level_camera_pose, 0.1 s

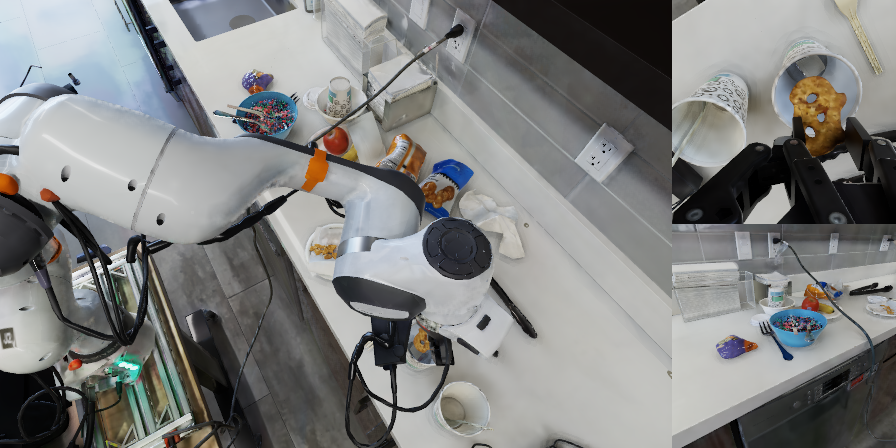R 171 696 188, 14 99 1, -4 0 100, 36. Camera 880, 0 86 51, 100 0 0
R543674297514599501496500600036

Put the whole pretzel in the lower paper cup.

R544681298514599501496500600036
